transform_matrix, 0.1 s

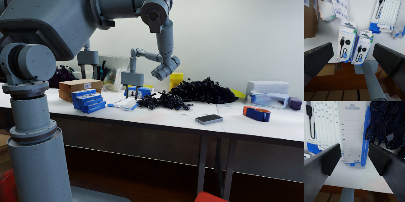R 512 -71 71, 1 8 -100, 6 -100 -8, 60. L 433 201 211, 1 0 -100, -10 -100 0, 87. Camera -647 -542 382, 93 26 -26, 27 -96 0
right matrix: 0.998 0.058 0.011 0.512 0.057 -0.995 0.076 -0.071 0.015 -0.076 -0.997 0.071; gripper: 0.060
left matrix: 0.995 -0.097 0.012 0.433 -0.097 -0.995 -0.003 0.201 0.012 0.002 -1.000 0.211; gripper: 0.087

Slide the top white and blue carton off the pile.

right matrix: 0.999 0.050 0.011 0.510 0.049 -0.995 0.083 -0.074 0.015 -0.082 -0.997 0.068
